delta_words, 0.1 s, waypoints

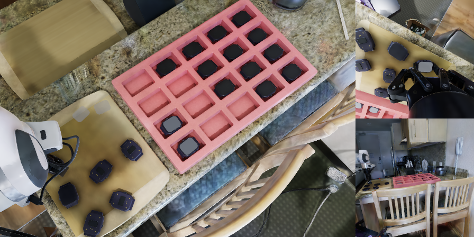R -332 818 177, 0 100 -1, -89 0 46, 61. Camera 848, 0 94 35, 100 0 0

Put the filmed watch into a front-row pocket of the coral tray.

R right 2 up 18 ccw 1 close 6
